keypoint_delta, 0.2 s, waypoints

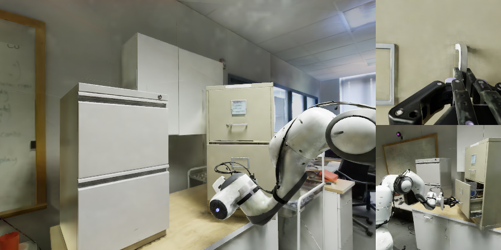R 267 306 920, 49 7 87, -1 100 -7, 11. Camera 525, 0 -1 100, 100 1 0

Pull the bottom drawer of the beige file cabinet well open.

R482498423497514501497493502
